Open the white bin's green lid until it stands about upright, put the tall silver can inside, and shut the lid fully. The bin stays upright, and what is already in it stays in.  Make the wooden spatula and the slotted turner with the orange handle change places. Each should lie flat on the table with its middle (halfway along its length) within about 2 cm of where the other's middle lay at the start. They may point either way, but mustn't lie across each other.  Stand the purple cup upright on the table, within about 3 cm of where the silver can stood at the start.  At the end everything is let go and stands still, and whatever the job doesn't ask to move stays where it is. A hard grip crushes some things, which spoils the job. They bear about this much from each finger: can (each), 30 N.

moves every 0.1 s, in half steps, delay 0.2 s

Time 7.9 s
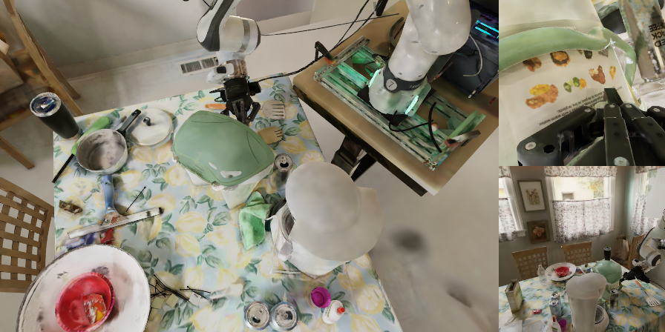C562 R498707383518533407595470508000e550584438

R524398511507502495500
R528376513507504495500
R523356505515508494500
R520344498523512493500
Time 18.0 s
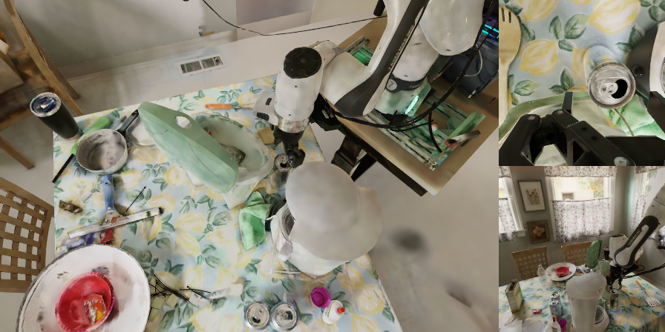C562 R525699362500600500541500409076e591553414

hold
R500508498500484500500
R502518496500468498500
R503526494500454498500
R503534492498450498500
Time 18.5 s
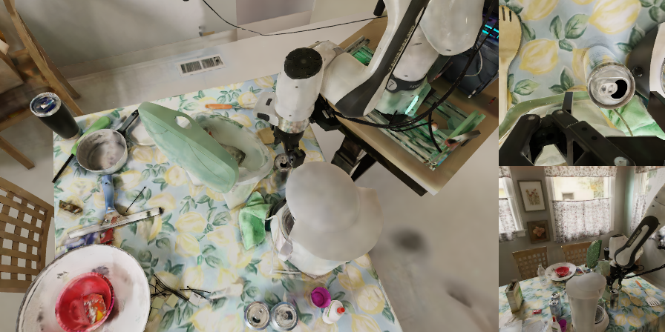C562 R525699362499600501543501410076e591553414

R501546492498462498500
R501556492498476498500
R499558494498486498500
R497556494498492498500
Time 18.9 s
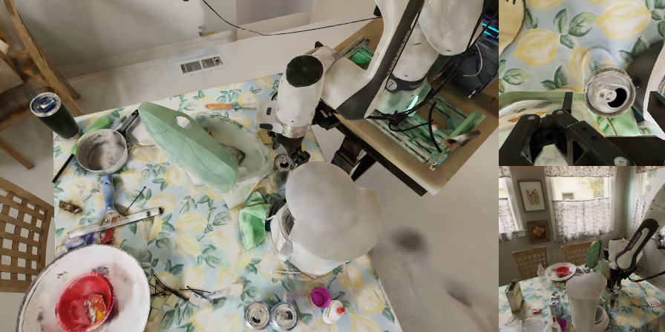C562 R526703361499600501560501420076e587555413

R495544493
R495532491
R493518491
R493508491
